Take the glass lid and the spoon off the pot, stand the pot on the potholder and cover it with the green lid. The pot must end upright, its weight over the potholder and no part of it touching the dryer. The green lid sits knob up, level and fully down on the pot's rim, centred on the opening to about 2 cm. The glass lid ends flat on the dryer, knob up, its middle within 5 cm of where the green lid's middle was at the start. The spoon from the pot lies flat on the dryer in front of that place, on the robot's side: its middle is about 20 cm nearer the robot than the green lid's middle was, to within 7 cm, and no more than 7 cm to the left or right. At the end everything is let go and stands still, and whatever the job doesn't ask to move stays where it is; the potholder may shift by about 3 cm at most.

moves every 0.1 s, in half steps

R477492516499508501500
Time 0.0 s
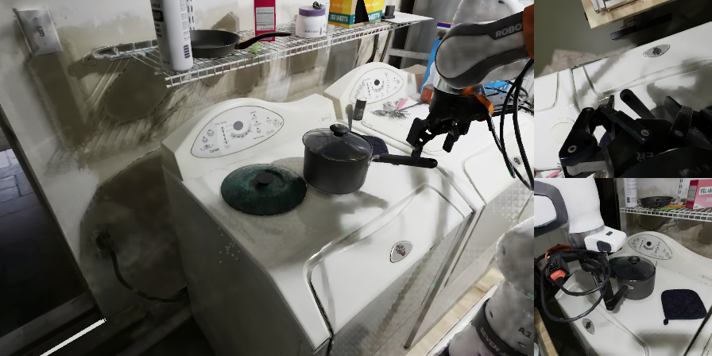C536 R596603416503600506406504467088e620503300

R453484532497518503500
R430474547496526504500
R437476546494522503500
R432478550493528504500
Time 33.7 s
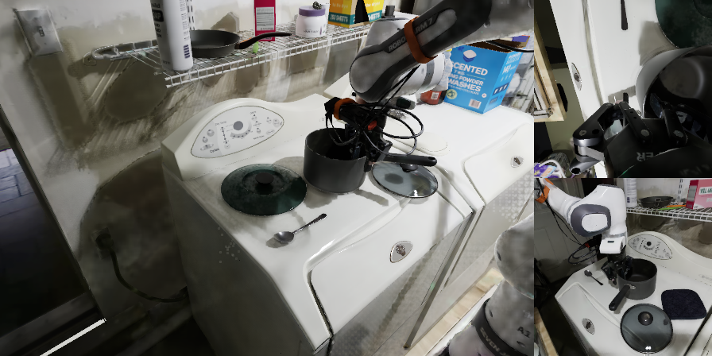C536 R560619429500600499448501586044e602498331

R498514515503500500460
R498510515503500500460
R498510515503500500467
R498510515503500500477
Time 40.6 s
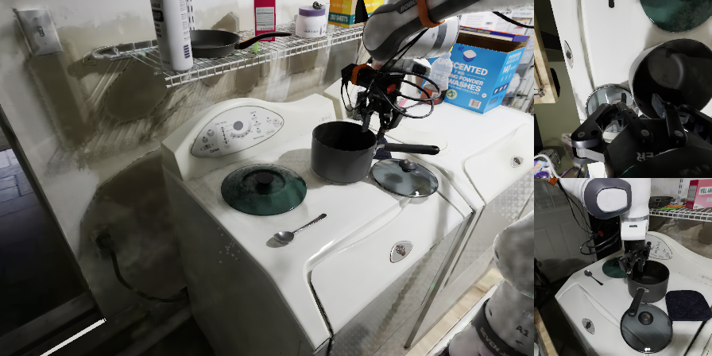C536 R569605445497600501445498583051e603499335

R497516479496498493500
R495516480498498491500
R497514481499498493500
R497516481499498493500
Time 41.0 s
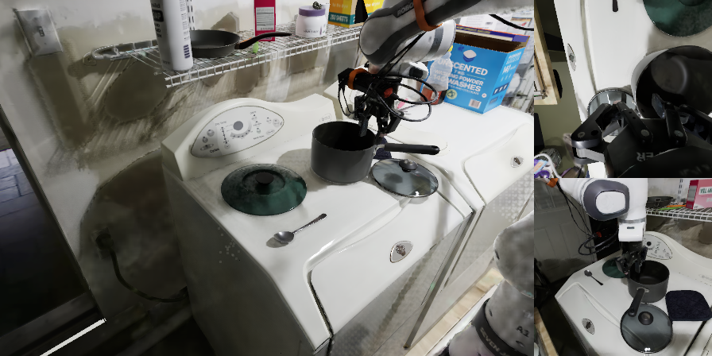C536 R568606443498600499444500583051e603499335

R498514483499498493500
R502512487499500493500
R503508492500500494500
R506506495
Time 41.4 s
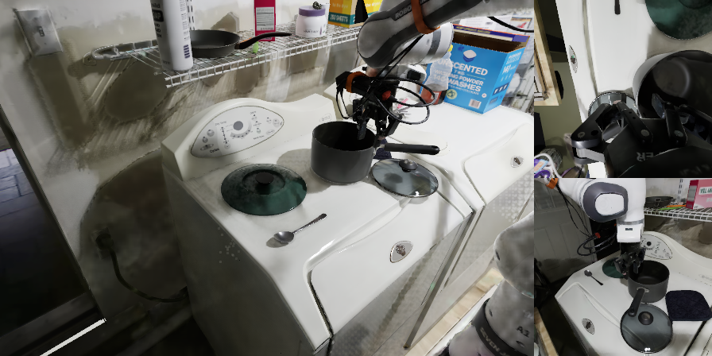C536 R567608441498600498444501583051e603499335

R507504496
R507504496
R507504496
R506502497
R504502499
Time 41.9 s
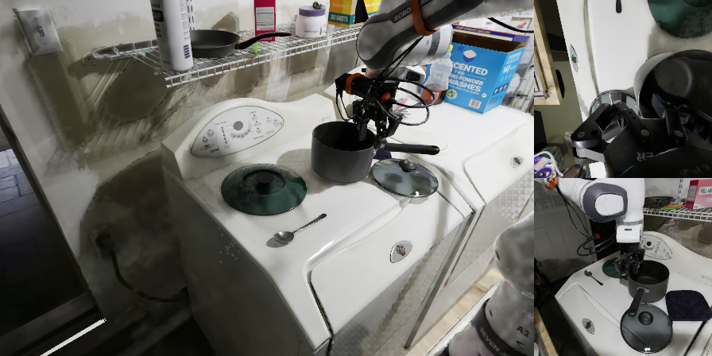C536 R567608440500600498444502583051e603499335

hold
R504498502
R504498502
hold
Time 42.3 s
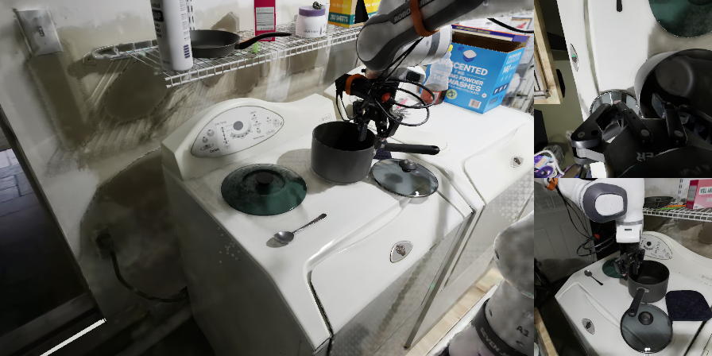C536 R567608440501600498444502583051e602499335

hold
hold
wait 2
R498528504503500500494
R498558510504500502494
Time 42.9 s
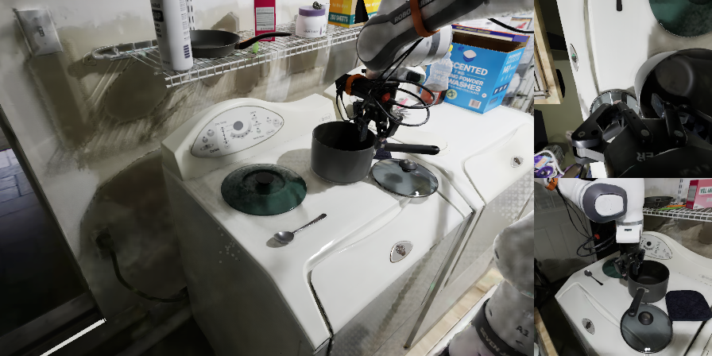C536 R567609440500600498444502583047e602499336

R498574513
R499572514
R498562515
R498544515
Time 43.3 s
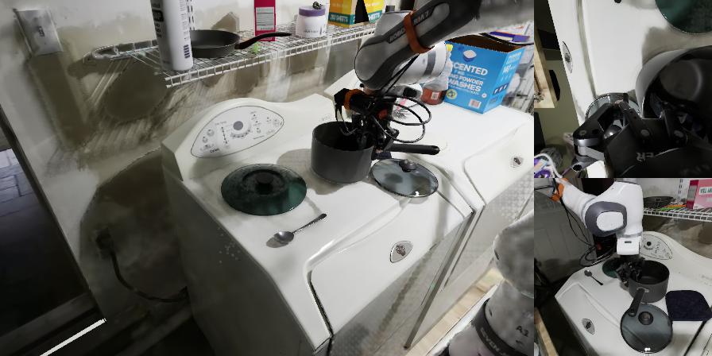C536 R568618441500600499444501583045e601499339

R498532515
R496520514503498500460
R498514513503498500460
R499510511503498500460
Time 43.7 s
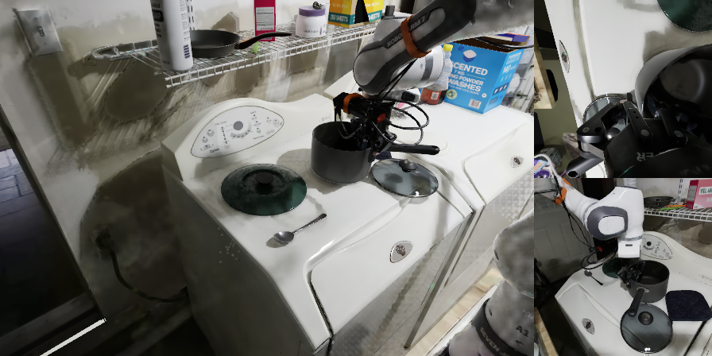C536 R568620441500600499444501583028e601500340

R498510510501500501467
R498510510501500501477
R498510507500500500487
R500510503500500500495
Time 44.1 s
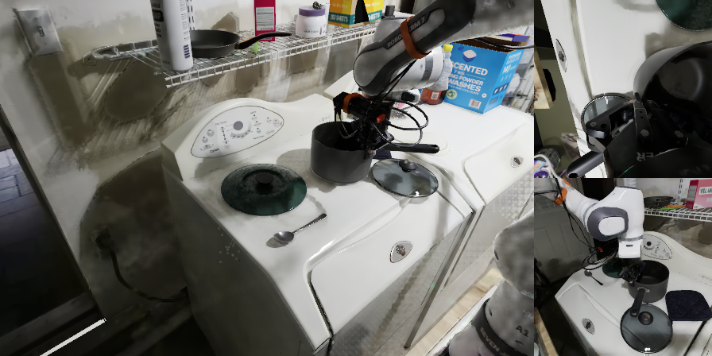C536 R567620443500600501444499583005e601500341

R499510501497498500495
R499510501497498500495
R499510501
R499510501
R499510501
R499510501
R496484498501498501495
R494460497
R493434495504498504495
R492410494507498505495
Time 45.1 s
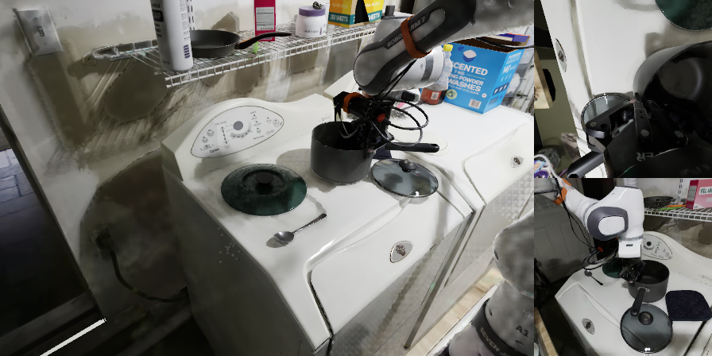C536 R567619443500600501444499583004e601500340

R493412493505498506495
R492418494504498504495
R490432495504498504495
R490442495
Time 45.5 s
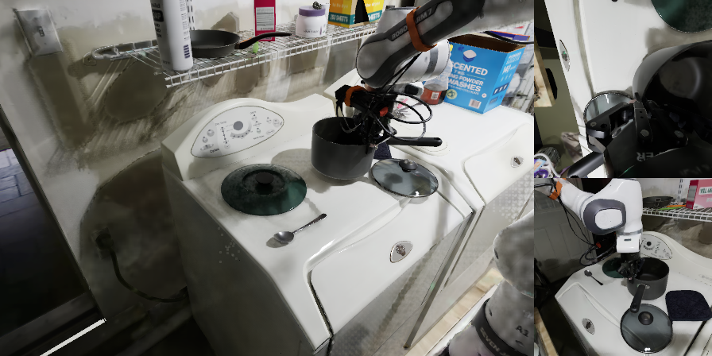C536 R568615442500600502444498583004e602499337

R490448498
R490450498
R490452498
R492464500
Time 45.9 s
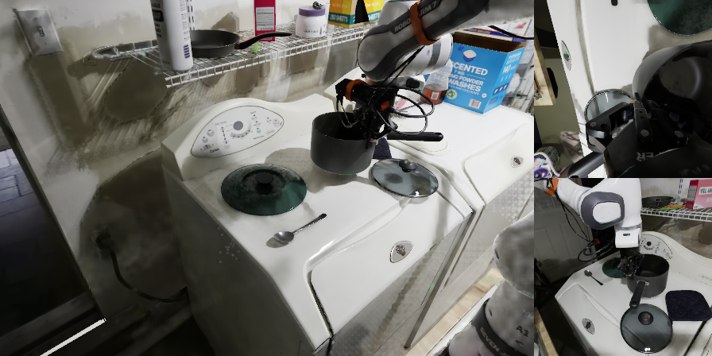C536 R567610442499600503443497582004e603499335

R494480500
R497496500
R500508500
R501512501
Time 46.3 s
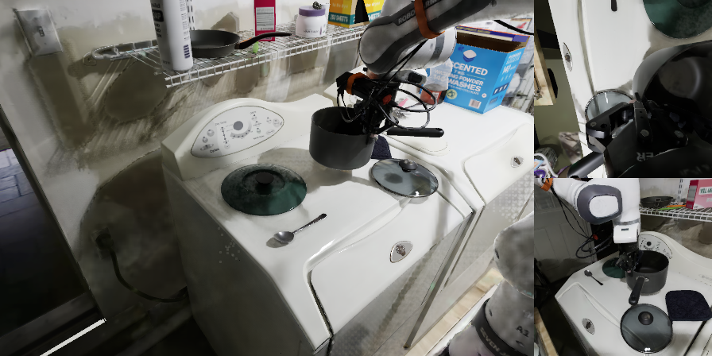C536 R566607441498600504443496582004e603498332

R503512503
R503510503
R500508503
R498504504
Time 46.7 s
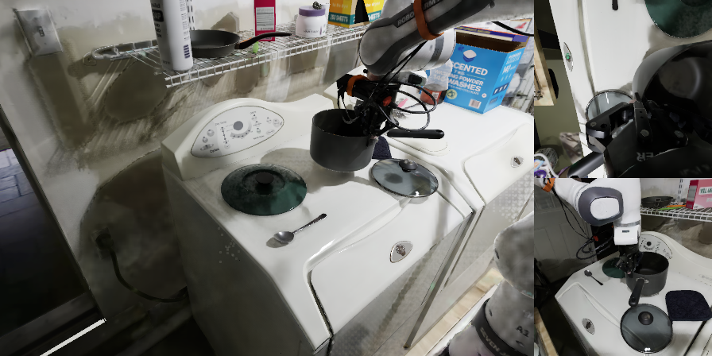C536 R567609441498600503443497582004e603499333

R498502504
R498498504
R498498504
R498498504
R517492528
R537484550
